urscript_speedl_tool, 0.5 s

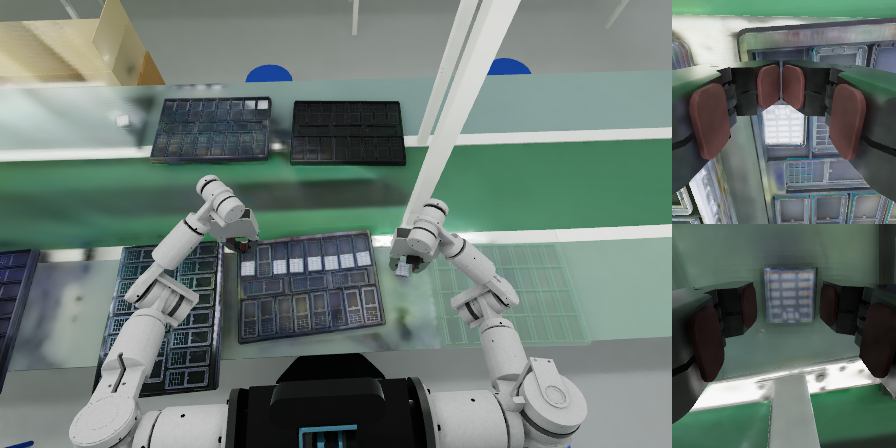R 268 1249 453, 0 100 0, -99 0 17, 67. L -331 1252 523, 0 100 0, 100 0 3, 15. Camera 1288, 1 89 45, 100 -1 0

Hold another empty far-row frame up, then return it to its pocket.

speedl(in_tool([0.000, 0.000, 0.000, 0.00, 0.00, 0.00]), a=5) # right
rq_move(85) # right
speedl(in_tool([-0.008, 0.126, 0.020, 0.02, -0.01, -0.11]), a=5) # left
rq_move(218) # left
